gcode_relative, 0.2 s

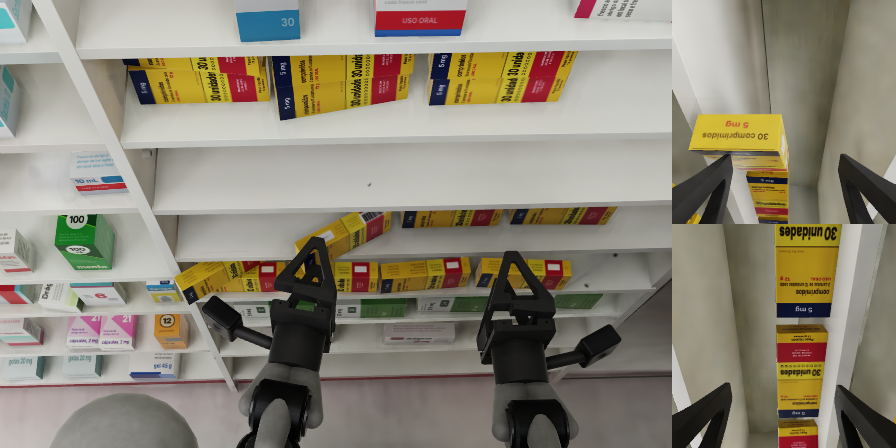R 338 -137 -92, 99 -1 -10, -10 0 -99, 67. L 361 81 -86, 97 -21 -9, 9 -2 100, 67. Camera 16 70 810, 40 -1 -92, -3 -100 0

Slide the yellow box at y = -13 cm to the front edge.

T1 G91 G1 X0.0 Y0.0 Z0.0 A0.0 B0.0 C0.0 S67.6
T2 G91 G1 X6.9 Y4.3 Z-1.9 A0.0 B0.0 C0.0 S68.4
